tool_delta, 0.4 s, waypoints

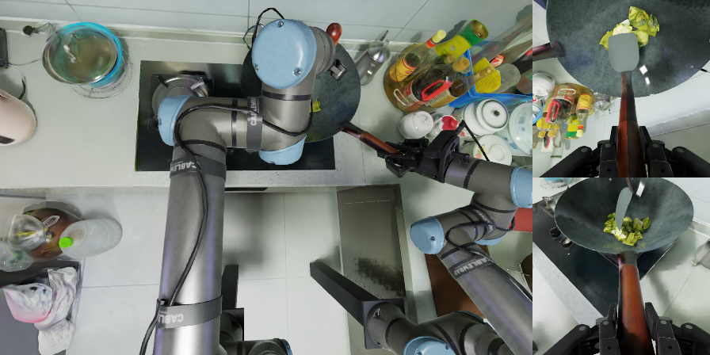R 428 628 182, -47 74 47, 71 1 70, 37. L 184 463 360, 44 71 55, -76 -3 65, 29. Camera 848, 10 98 14, 99 -10 0

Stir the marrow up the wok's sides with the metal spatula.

R499500500500499500463 L467520531532498533471
